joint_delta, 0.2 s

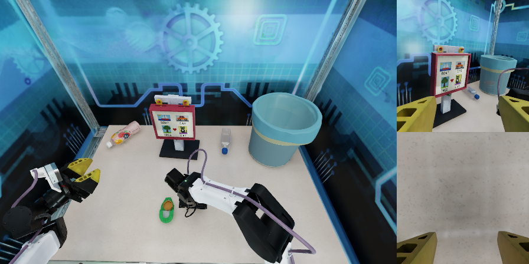R joints 49 115 80 -47 13 49, 289 -27 41, 26 -4 -96, -3 -100 3, 54. L joints 28 61 19 76 66 -39, 275 276 318, 73 -65 22, -68 -73 12, 57. Camera -42 -63 807, 69 3 -72, 2 -100 -1

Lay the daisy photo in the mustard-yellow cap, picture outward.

R447437452498463433501 L500500500500500500501
